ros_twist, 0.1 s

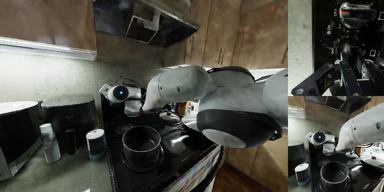R 887 423 217, 96 8 -27, -26 -11 -96, 20. Camera 164 464 377, 89 -42 -20, -42 -91 2

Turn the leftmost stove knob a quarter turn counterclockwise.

twist: {linear: {x: -0.009, y: -0.017, z: 0.010}, angular: {x: 0.05, y: 0.04, z: -0.03}}
gripper: {position: 0.020}
